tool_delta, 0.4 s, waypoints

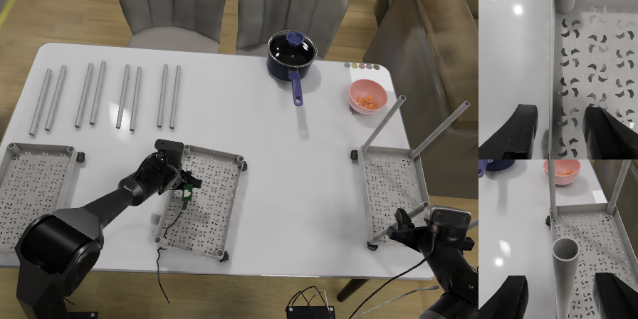R 416 662 241, 7 58 81, 100 1 -9, 42. L -104 858 406, 7 91 41, 98 2 -21, 30. Camera 919, 7 88 48, 100 -8 0

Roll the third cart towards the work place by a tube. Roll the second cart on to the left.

R504502507498499500458 L498496506500500498470
